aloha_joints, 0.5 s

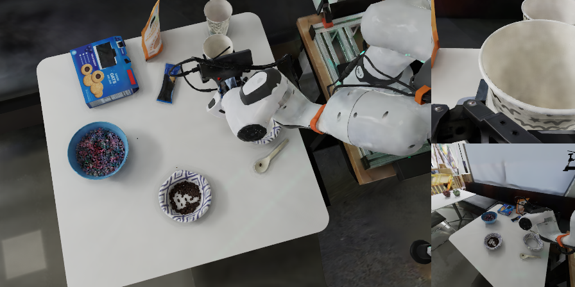R joints -100 -55 110 -145 -23 148 -56, 433 -171 120, 0 -90 -43, -100 0 -1, 82. Camera 590 391 1126, -7 -28 -96, -97 26 0
[-1.739, -0.959, 1.914, -2.536, -0.397, 2.592, -0.978, 0.92]

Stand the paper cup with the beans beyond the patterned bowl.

[-1.722, -0.954, 1.924, -2.509, -0.388, 2.545, -0.982, 0.92]
